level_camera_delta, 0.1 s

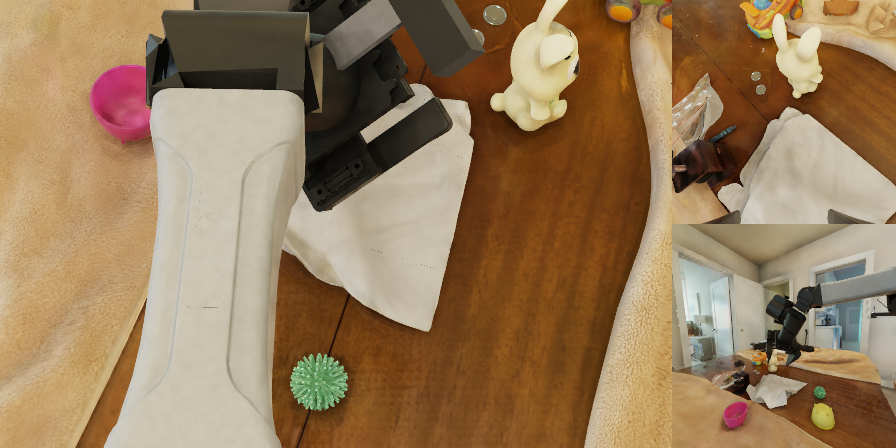R -4 650 414, 43 76 49, 49 25 -83, 74. Camera 766, 0 89 46, 100 0 0

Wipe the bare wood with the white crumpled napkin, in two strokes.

R489483478500503499499
